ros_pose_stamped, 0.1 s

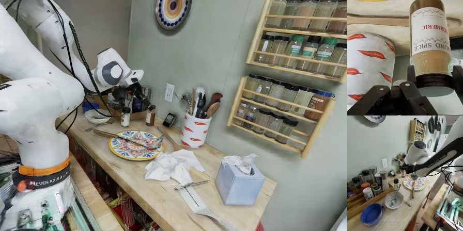R 493 185 165, 63 -24 -74, 27 96 -8, 41. Camera -86 -517 503, 69 62 -37, 71 -68 18
pose: {position: {x: 0.4927, y: 0.1847, z: 0.1649}, orientation: {x: 0.115, y: 0.924, z: -0.085, w: 0.353}}
gripper: {position: 0.0411}

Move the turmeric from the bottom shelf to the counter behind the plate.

pose: {position: {x: 0.5223, y: 0.2114, z: 0.1437}, orientation: {x: 0.142, y: 0.919, z: -0.063, w: 0.362}}
gripper: {position: 0.0250}
